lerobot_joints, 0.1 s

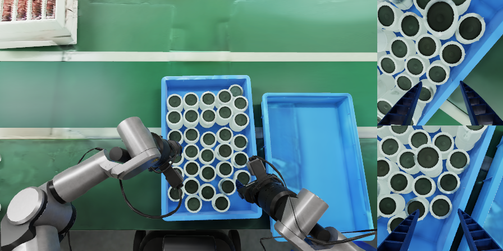R joints -9 -59 23 -135 138 -77 118, 306 -214 127, 36 17 -92, 39 -92 -2, 69. L joints -61 40 -55 -90 -107 -81 -2, 373 57 126, -6 -22 -97, -59 80 -14, 67. Camera 294 6 978, 23 -2 -97, -1 -100 2
{"right_j1.pos": -8.7, "right_j2.pos": -58.6, "right_j3.pos": 23.4, "right_j4.pos": -135.4, "right_j5.pos": 138.4, "right_j6.pos": -77.5, "right_j7.pos": 118.4, "right_grip.pos": 68, "left_j1.pos": -60.8, "left_j2.pos": 40.2, "left_j3.pos": -55.4, "left_j4.pos": -89.8, "left_j5.pos": -106.6, "left_j6.pos": -80.6, "left_j7.pos": -1.6, "left_grip.pos": 65}

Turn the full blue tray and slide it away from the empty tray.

{"right_j1.pos": 0.0, "right_j2.pos": -59.8, "right_j3.pos": 20.9, "right_j4.pos": -142.8, "right_j5.pos": 143.4, "right_j6.pos": -81.7, "right_j7.pos": 129.1, "right_grip.pos": 50, "left_j1.pos": -69.4, "left_j2.pos": 39.6, "left_j3.pos": -64.1, "left_j4.pos": -84.8, "left_j5.pos": -107.1, "left_j6.pos": -78.1, "left_j7.pos": 10.4, "left_grip.pos": 50}
